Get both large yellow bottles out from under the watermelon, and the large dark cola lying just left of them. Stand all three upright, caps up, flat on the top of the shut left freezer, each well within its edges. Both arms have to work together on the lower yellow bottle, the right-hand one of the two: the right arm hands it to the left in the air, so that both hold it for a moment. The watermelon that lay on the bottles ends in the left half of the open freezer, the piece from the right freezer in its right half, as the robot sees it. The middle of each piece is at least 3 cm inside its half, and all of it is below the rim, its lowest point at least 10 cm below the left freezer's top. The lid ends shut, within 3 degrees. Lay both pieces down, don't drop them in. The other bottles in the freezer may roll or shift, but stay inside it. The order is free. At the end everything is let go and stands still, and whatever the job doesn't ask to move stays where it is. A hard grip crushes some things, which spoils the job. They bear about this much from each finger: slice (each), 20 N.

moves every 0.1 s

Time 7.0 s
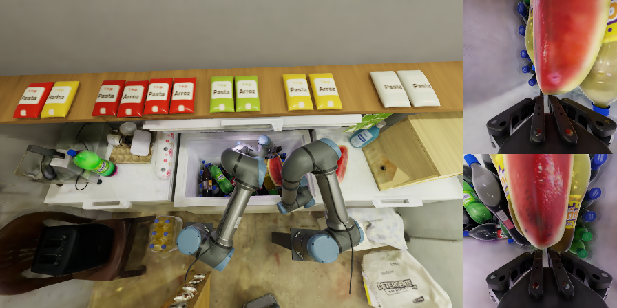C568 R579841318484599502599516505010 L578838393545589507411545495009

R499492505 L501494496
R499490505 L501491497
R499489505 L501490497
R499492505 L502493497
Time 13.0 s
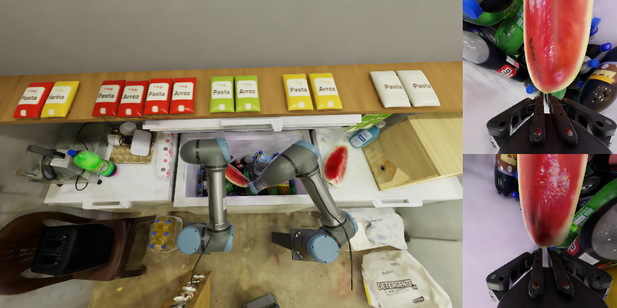C568 R519847323468584456560554559010 L468856377504599487430493429009

R482527500496498499500 L491543495497501495500
R482526500496499500500 L491541496497501495500
R481524499497499499500 L490537495496501497500
R481522499498499499500 L489533494496502498500
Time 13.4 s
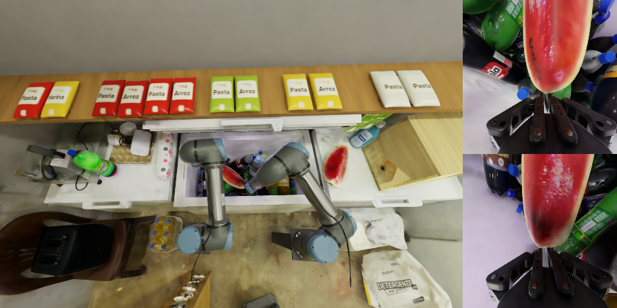C568 R514855322470582451560556557010 L464869376508598484429494430009

R481519499498499499500 L489527494497502499500
R483517500499500499500 L490524494498502499500
R487512500 L494518495
R490508501 L496514495
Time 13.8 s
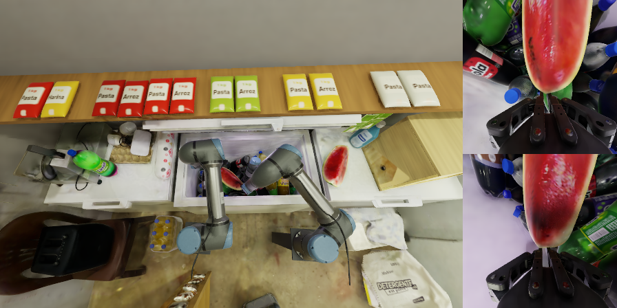C568 R509863320472581449561556556010 L460878375508598482427493432009

R493507503 L498510496
R493507503500500500500 L498510496498500500500
R494507502 L500510496
R494506502 L500509496
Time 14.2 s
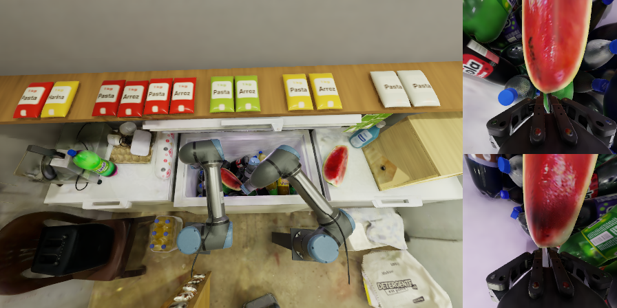C568 R507866320473581448561556556010 L459881375508598481427492432009

R495503502 L501506496
R496500504 L501503497
R497498504 L501501497
R497498504 L501501497
R497498504 L502500497
R497498503 L502500497
R497498503 L502500497
R497498503 L502500497
R497500503 L502502497
R497502503 L502504497
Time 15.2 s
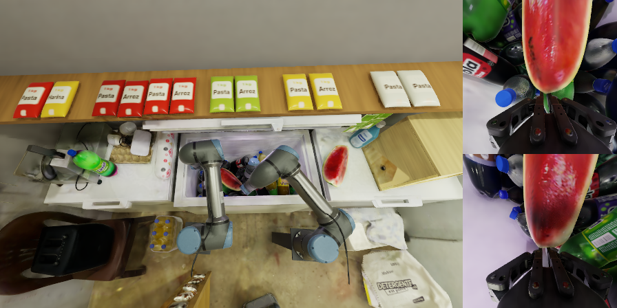C568 R507867320473581448561556556010 L459883375508598481427492432009

R497502503 L502504497
R497500504 L502503497
R497499503 L502502497
R497498503 L502501497
R497498503 L502501496
R497498503 L502501496
R497499503 L502501496
R497499503 L502501496
R499498502 L500501497
R500498501 L499501499
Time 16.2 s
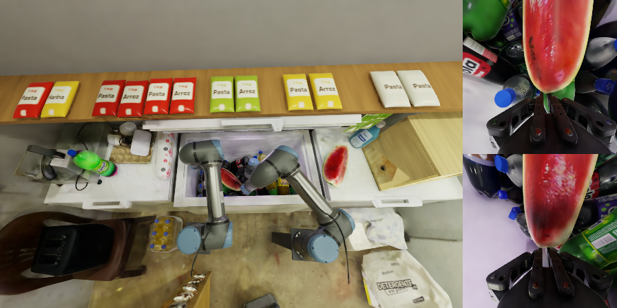C568 R507868320473581449561556556010 L459883375508598481427492432009

R502493500 L499496499
R503489500 L499490499
R506479503 L500482499
R509472505501500501500 L502478500501501500500
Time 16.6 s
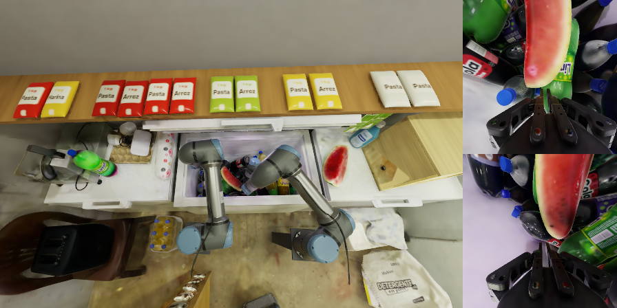C568 R508863320472581449561556556010 L458880375508598480427492432009

R521463508503500503500 L508473500504501501500
R530459509506501504500 L514470500507501502500
R535448508510503504500 L517467501508500503500
R533440505513504502500 L517468501507500504500
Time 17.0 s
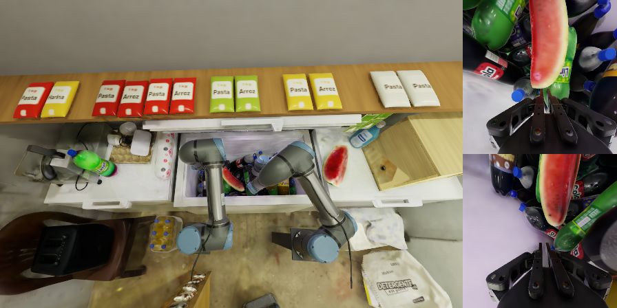C568 R519847322468584457560553560010 L463869374505599487427495432009

R536433503517500498500 L518468501507501504500
R540432502521497495500 L518468500508501503500
R546434506519484495500 L520467498508502503510
R549437510515473496500 L521466497507502504510
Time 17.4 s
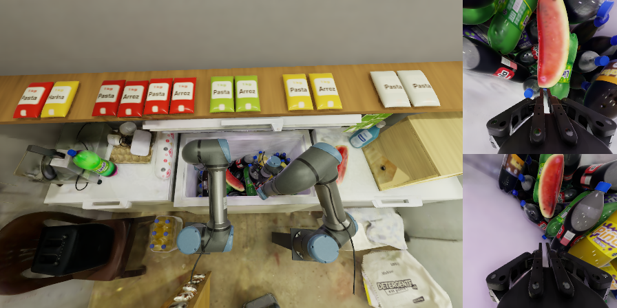C568 R534822323476594474554535576010 L470858374501600496426498433014

R551439514512464495500 L523466495507503504522
R552440514512465495500 L523466495507503504513
R552441513511465496500 L524467494506504504524
R552442512510465496500 L526468495506504504513
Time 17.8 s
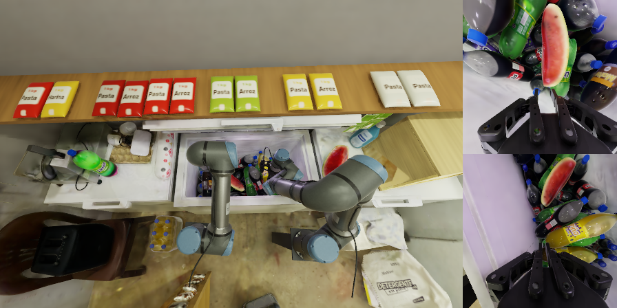C568 R553801328492598481516520597010 L479846372495600505423499436037

R552444509510464496500 L531471496505505504520
R552445507510464496500 L535474497505506503510
R552447504509464497509 L544481499503507502511
R551447502509463498509 L550487501503507501500
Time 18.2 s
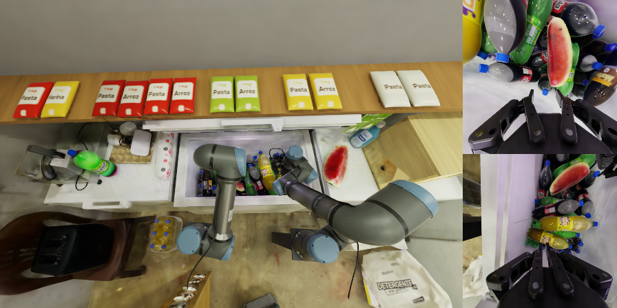C568 R569783330502600491476510597010 L490839370492599510419500441051

R550450499508463498517 L556493503502508501500
R550451497507463498508 L556495504501508500500
R550453495506464498516 L556497504500509500500
R551453495506463498509 L555498504500508500500
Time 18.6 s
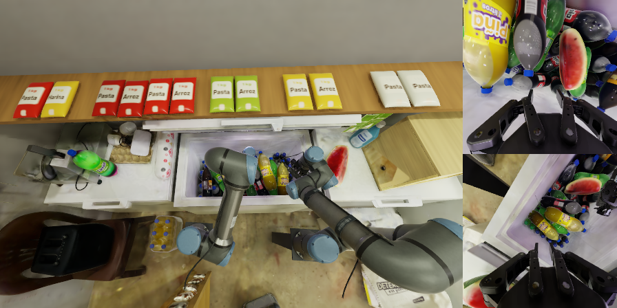C568 R590762329506600503430502571031 L513837372493599512413500451054

R550454494506463498517 L547499502500507500500
R550454493506463498509 L538500502500505500500
R547456493506466498515 L520500500500503500500
R544458495506468499508 L509500500
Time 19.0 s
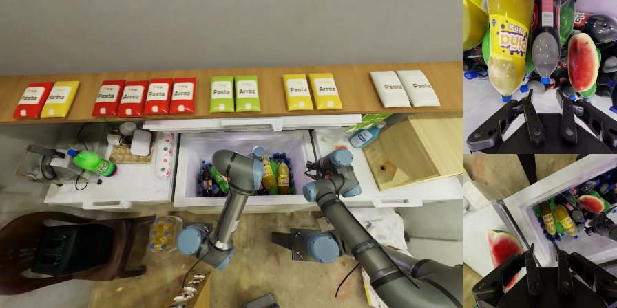C568 R608746327504599513405500532047 L525836373494599513410500456054

R532468496504476499510
R524477497503482499500
R511489498501491499500
R506495499501497500500
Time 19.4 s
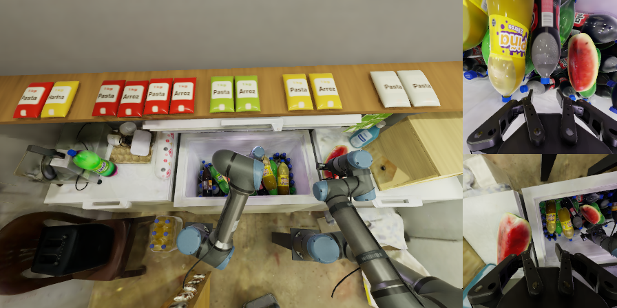C568 R615739326502598517401500512054 L525836373494599513410500456054

hold
hold
hold
hold
L498515500
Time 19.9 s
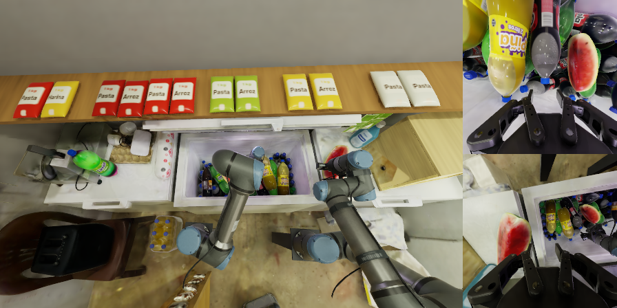C568 R615738326502598518401500513054 L525837373494599513410500456054

L496529500
L494541501
L494540503
L496536504499500500492
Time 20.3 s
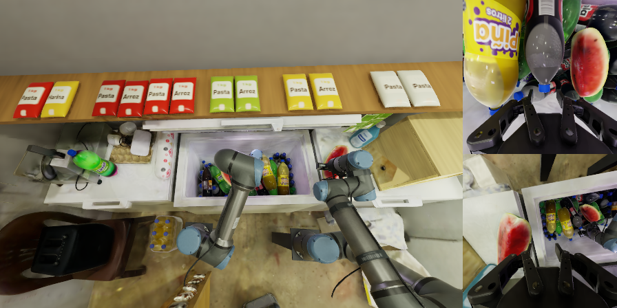C568 R615738326502598518401500513054 L523850373494599513410500456054

L497531504499500500492
L499519502500500500460
L499509501500500500460
L500502501500500500460
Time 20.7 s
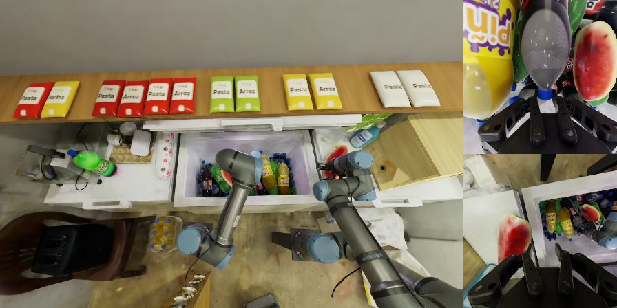C568 R616738326502598518401500513054 L523856374494599513410500457031

L499502500500500500469
L499502500500500500470
L500501500500500500470
L500501499
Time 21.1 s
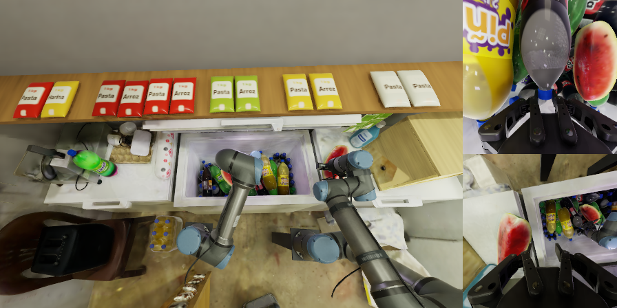C568 R616738326502598518401500513054 L523856374494599513410500457030

L500501499
hold
L500489498
L500476497
L500463494
L501457496
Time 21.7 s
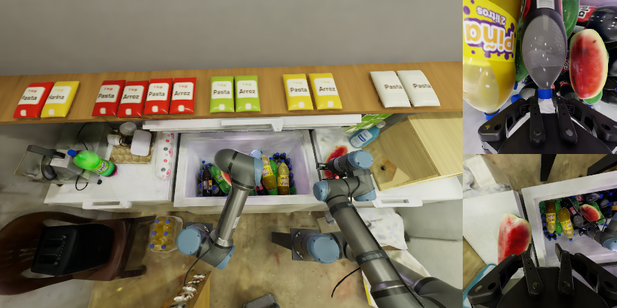C568 R616738326502598518401500513054 L523849371493599511410499457030

L501454496
L502453495
L503448488
L503443483
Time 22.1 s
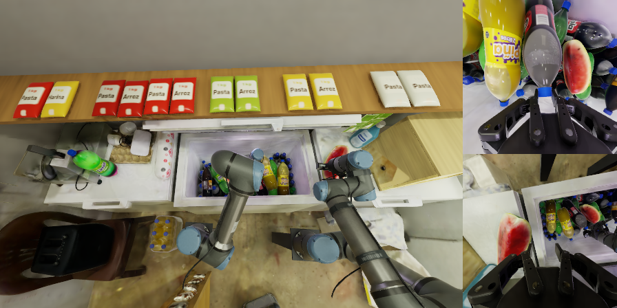C568 R616738326502598518401500513054 L523833366493599511410499457031

L505441476
L506442473
L508444465500500499490
L509444461498500498490
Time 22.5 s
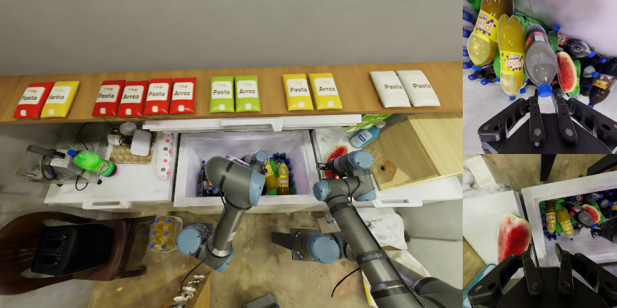C568 R616738326502598518401500513054 L525815355493599511410499457031

L513446451496500497490
L516447446495499496490
L517445445495499496490
L515441448495500496490
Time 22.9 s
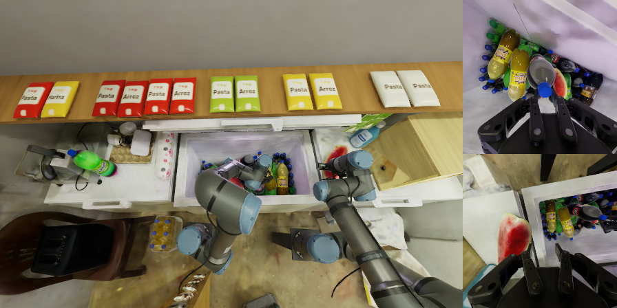C568 R616738326502598518401500513054 L529797335497600504410499456031

L511432458496500497490
L507427467497500498470
L502421480499500499470
L500419487501500499471
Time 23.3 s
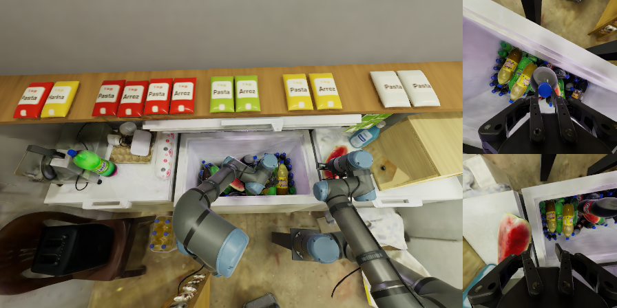C568 R616738326502598518401500513054 L531768321499600499410498456030

L495417494
L492416495
L487414497
L484411498
